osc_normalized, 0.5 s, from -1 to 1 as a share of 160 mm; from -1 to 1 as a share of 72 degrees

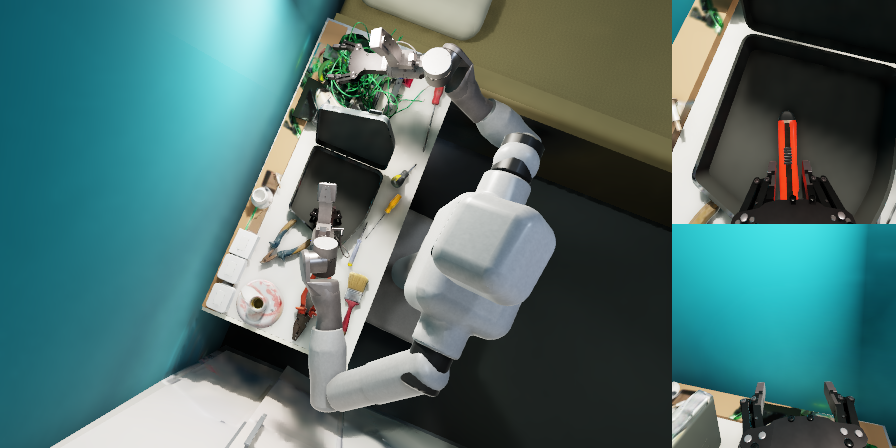R 470 -342 252, 93 25 -28, 26 -96 3, 70. L 344 -23 35, 20 -54 -82, -94 -34 0, 31. Camera 233 152 1397, 5 -11 -99, -90 -43 0

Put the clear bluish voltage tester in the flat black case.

[0.000, 0.000, 0.000, 0.000, 0.000, 0.000, -0.98, -0.010, 0.009, 0.214, 0.000, -0.001, 0.000, 0.13]
